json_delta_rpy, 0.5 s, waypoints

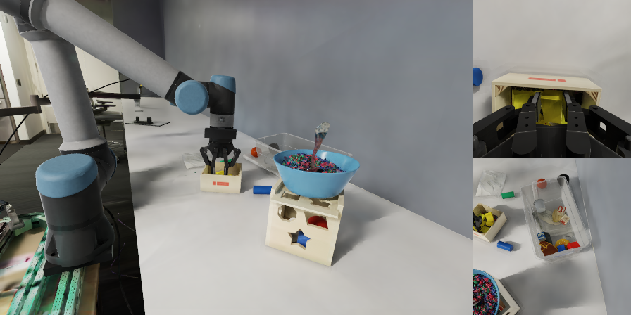R 399 41 63, -3 -2 -100, -91 42 2, 27. Camera 124 -618 355, 43 85 -32, 90 -44 5

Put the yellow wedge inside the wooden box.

{"arm": {"position": {"x": -0.8, "y": -0.3, "z": -11.4}, "rotation": {"roll": 0.0, "pitch": 0.4, "yaw": 0.0}, "grip": 0.05}}
